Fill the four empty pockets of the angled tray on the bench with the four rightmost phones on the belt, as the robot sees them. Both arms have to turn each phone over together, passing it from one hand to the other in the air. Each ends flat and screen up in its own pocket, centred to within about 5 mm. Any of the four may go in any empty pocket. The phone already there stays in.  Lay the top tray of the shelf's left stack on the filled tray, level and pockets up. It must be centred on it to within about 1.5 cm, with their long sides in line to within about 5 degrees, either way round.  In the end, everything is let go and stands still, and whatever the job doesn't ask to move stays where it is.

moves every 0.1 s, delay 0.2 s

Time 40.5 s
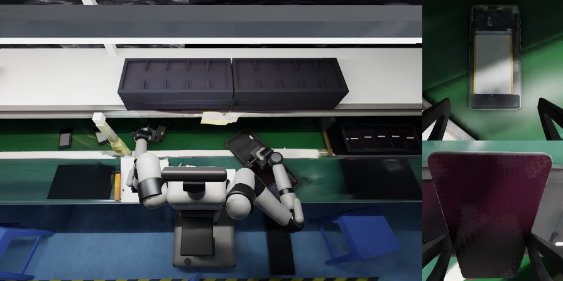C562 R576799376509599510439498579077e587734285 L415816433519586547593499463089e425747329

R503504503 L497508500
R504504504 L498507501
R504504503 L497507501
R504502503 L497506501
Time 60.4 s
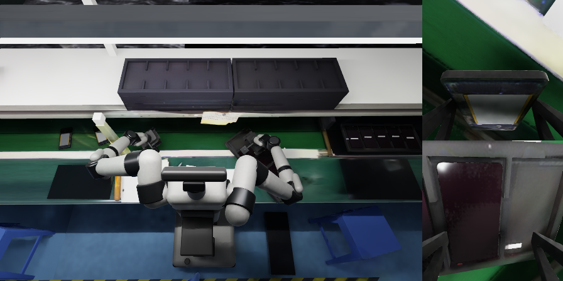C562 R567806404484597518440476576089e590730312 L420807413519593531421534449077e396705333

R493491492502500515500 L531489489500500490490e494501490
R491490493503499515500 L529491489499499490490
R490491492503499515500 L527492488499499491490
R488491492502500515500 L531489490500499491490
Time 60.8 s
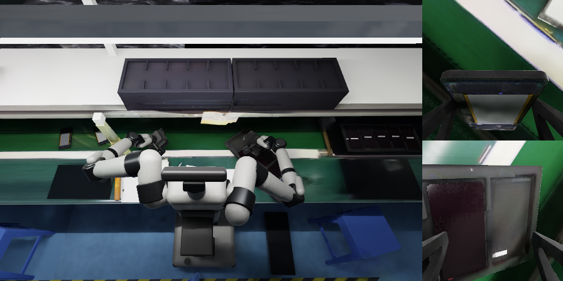C562 R563801402463590522446460574089e591730309 L433802409534589530426545450077e394704330

R487491491502500515500 L533489491500500490490
R486490491503500515500 L532490491499500490490
R485490491503500515500 L531490490499499490490
R483490491503500516500 L533490489500499490490e498507493
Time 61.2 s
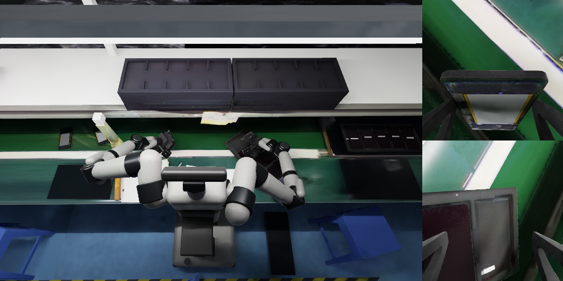C562 R557797400444579525455446571089e591731307 L446799404545584528432554450077e394704329

R483490491503501516500e492512491 L532490490500500490490e498509493
R482490491504501516500e491513490 L531492489499499491490
R480490490504501516500 L532492489499499490490
R480490490503500516500 L535488492500500489490
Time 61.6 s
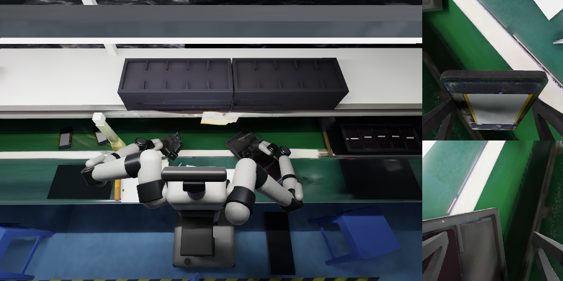C562 R550792397429564529467434567089e589733305 L459796398557578527440561449077e393706327

R479490490503500516500 L533489491499500489490
R480489491503501516500 L536488491499500488490
R477490488503500517500 L537488491499499488490
R478492489502500516500 L537488492499499488490e504519494
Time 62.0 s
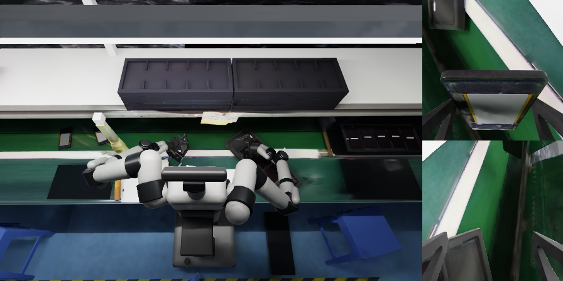C562 R542787394417546532481424562089e586737302 L470792395567570525448568448077e394709326

R479491491502500515500 L537488491499500487490e505521494
R481491492502500513500 L536488491499500487490
R483492493502500512500 L536487490499501486490
R486494494502500510500 L536484492499501485490
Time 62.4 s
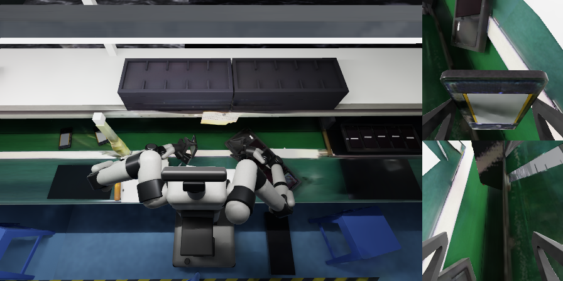C562 R533783390410527533496419559089e582742301 L484789391576560525460574446077e396715325

R487495495501500509500 L534485493499500486490
R489497496500500506500 L527488495499500488490
R490498497500500505500 L523490496499500489490e510520496
R492498499 L519491498499500490490e509518496
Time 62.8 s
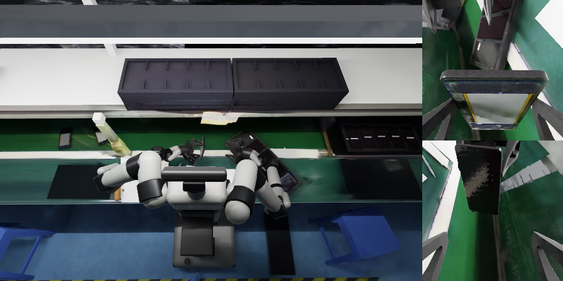C562 R527781388407515532506418556089e578745301 L496783388586545524472580446077e399722324

R492500499499499501500 L516493499498500491490
R494502500 L514492499499501492490
R494502500 L511491501500500493490
R495502503500499498500 L509492502500499494490
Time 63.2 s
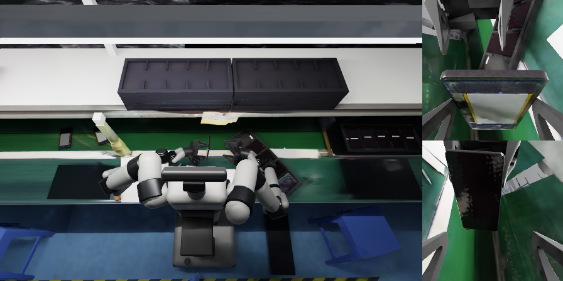C562 R524780388406512532509418556089e577746301 L503782385591536521481581444077e402727323

R494501503 L508492502500500494490
R494501503 L508492502500500494490
R494503502 L508492503500499494490
R493502501 L507493503500499494490
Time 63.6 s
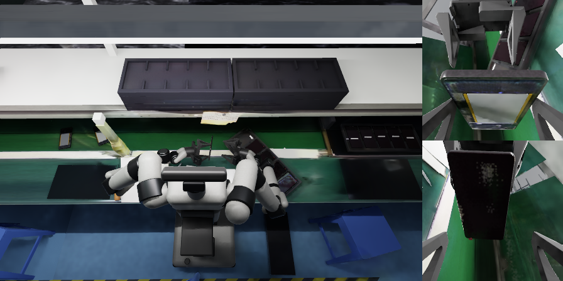C562 R523780388406512531508418556089e576746301 L506780385593530521487582444077e404730323

R495502501 L506493502500500494490
R497501501 L504494503500500496490
R498502500 L502495503
R499502500 L501496502
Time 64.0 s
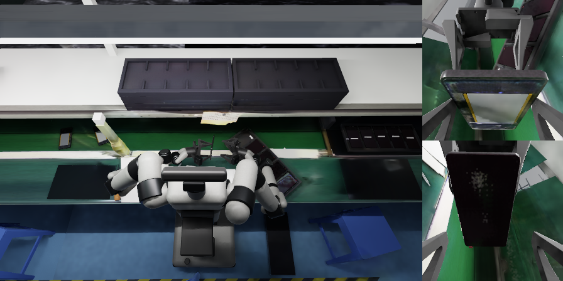C562 R521780389406512531508418556089e575747301 L508779385595525521491582444077e405732323

R499502500 L501496502
R499502500 L501496502
L501496502
L501497501
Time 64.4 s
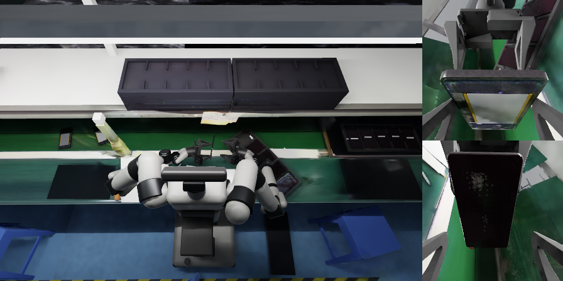C562 R521781389406513531507418556089e575747301 L508779386595524521492582443077e406732323

L501498501
L500498501
hold
hold
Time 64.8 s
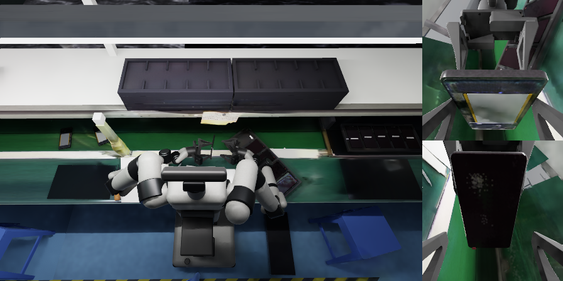C562 R521781389406513531507418557089e575747301 L508778386595523521493582443077e406732323

hold
R494501503500499501500
R487502505
R483503507500498502500
R483504507500498502500
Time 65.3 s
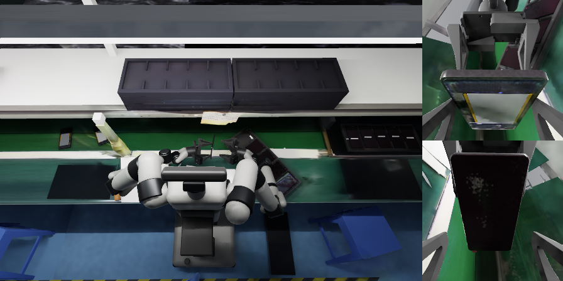C562 R519781389405513530507418556089e574748302 L508778386595523521493582443077e406732323

R485503506
R487501505
R491502503
R493502502
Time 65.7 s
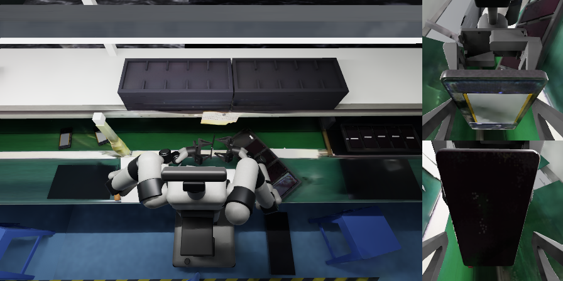C562 R512782392405511528507418556089e570750306 L508778386595523521493582443077e406732323

R496502502
R497502502
R499502501499500501475
R500501501499500501475
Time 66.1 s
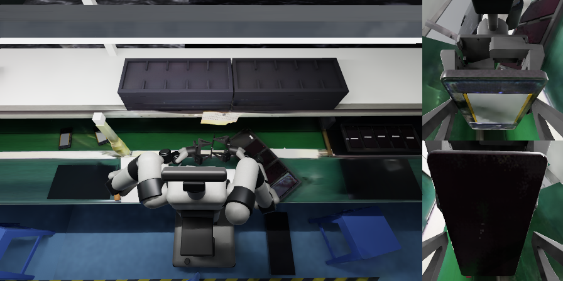C562 R509782393404510528507417556089e569751307 L508778386595523521493582443077e406732323

R501501500500501501486
R502501500500501500488
R501500500500501501488 L501501499500500501514
R501501500500500501488 L501501499500500501514
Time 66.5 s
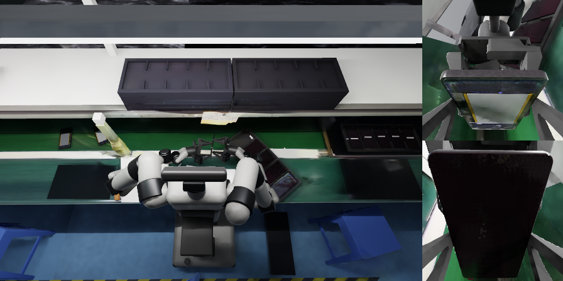C562 R508783393404510527507418556077e568751307 L508778386595523522493582443077e406732323

R506500499499501498490 L497500499500500501511
R510499499499501495490 L492503499
R516498497498500488490 L485502497
R523499499496501483490 L480500496501501502500
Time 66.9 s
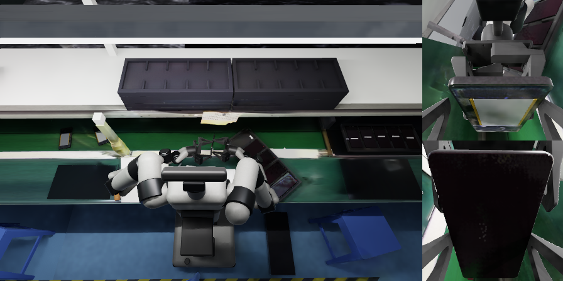C562 R508783393405512527506418557077e569750306 L508777386595522521493583444089e405732323

R524498499496501480490 L473502497503502505500
R521499499496501480490 L468503498504502507500
R519499498496501481490 L466506498505502509500
R519499498495501481490 L467509497506503511500
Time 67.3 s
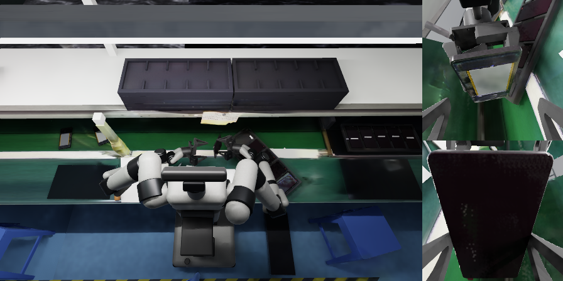C562 R515783393410532528491421561077e577746302 L502777384595524520491583445089e402728322

R518499499495501480490 L468510497507504512500e488486493
R517498499496501480490e512488495 L468510499508504513500e490487493
R517499499496501480490e510490497 L469514498507505514500
R517501500495501480490 L470520493506506515500
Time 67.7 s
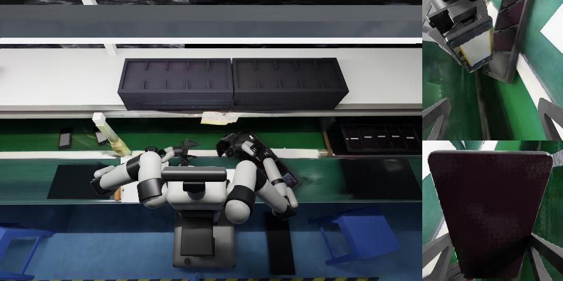C562 R524783394425561527470432567077e585738299 L488778385591535520476586455089e396720321

R518502501495500480490 L469518497507505516500
R519500503497500480490 L467516500508504516500
R520499507497501479490 L468515499508504515500
R520499508497501479490 L467514502509504515500
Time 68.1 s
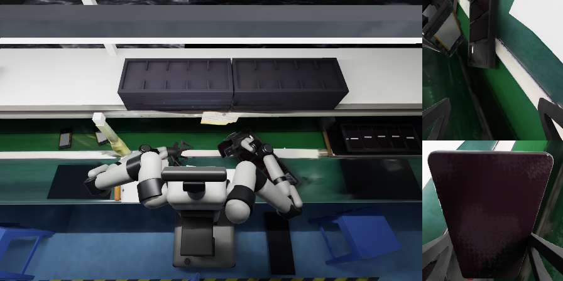C562 R531784393445580523455448573077e589735299 L477785383584551517457583466089e393715320

R521502509497500479490 L468513502509504514500
R520505508497500480490 L469513502509504514500e495492494
R523508513497501480490 L471513502508504513500e495494493
R524510517497501480490 L473514499507503513500
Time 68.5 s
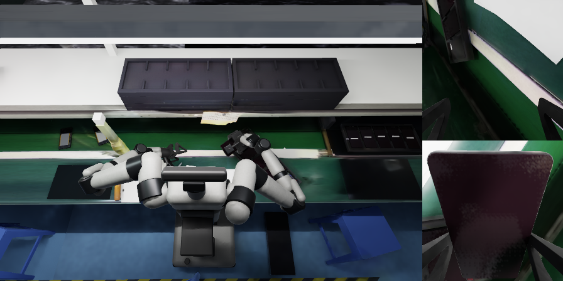C562 R539786396470594519444467576077e591731304 L465790383575564518439577480089e391709319

R525513519497502482490 L477514497505503511500
R522512520498502484490 L479510499505503509500
R517511518498501487490 L483508501505502508500
R513509516499501490490e496496520 L484507502504501507500
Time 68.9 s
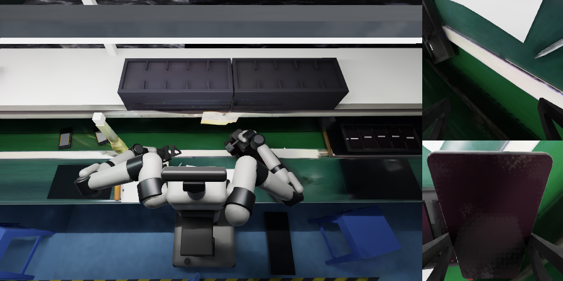C562 R548792400497599513439488578077e590730312 L456794383565573521427568490089e389707317

R509507514500500494490e498494517 L487505501504501506500
R508505514501500496490 L487505502504501506500
R504505513 L489504501503501504500
R500503512 L491503502502500503500
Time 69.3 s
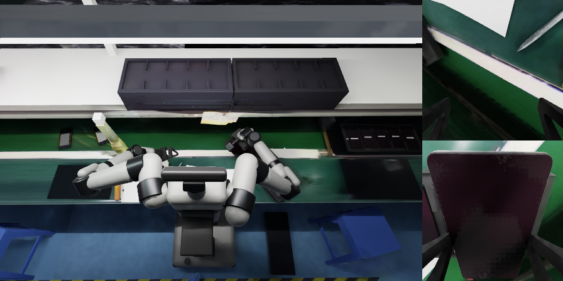C562 R553797404509599509439499579077e588730318 L451796383559577523421562496089e389705317

R497504508 L491503502502500504500
R499504507e500494509 L491504502503500504500
R500503508e501493509 L491504502503500504500
R502502509 L491504501502501504500
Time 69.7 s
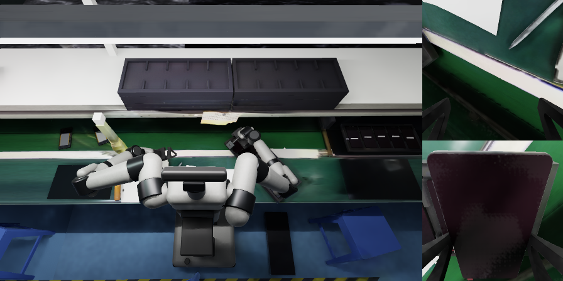C562 R554800407510599509439499580077e586731320 L448797383557579524419559498089e388704317

R505502509 L492503502502501504500
R501501508 L493503502502500503500
R499499507 L495502501
R499498505 L496502501
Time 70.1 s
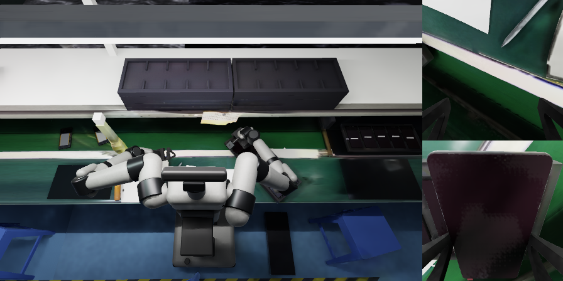C562 R555802408510599509439499580077e586730322 L446798383554580525417556500089e388704317

R500497504 L497501502
R500497504 L497501502
R500497504 L497501502
R500497504 L497501502
R500498502 L497501501
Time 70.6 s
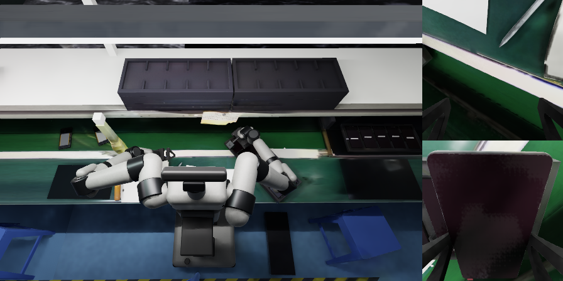C562 R554802409510599509439499580077e586731323 L446798383554580525417555501089e388703316

L498501501
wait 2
R501511509
R502521517
R501525519
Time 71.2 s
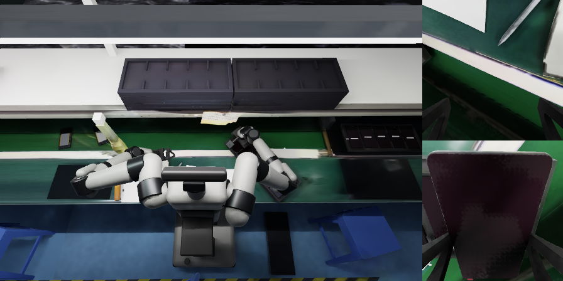C562 R555802410510599511439498579077e585731324 L445799384553581526416555501089e388703316

R496521518
R496517517
R497514516500500501490
R497511511
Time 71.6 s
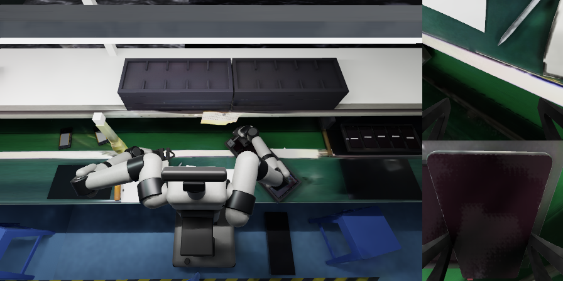C562 R557811416511599510439498579077e580734329 L445799384553581526416555501089e388703316

R498509508
R500507505
R500506504
R500505503
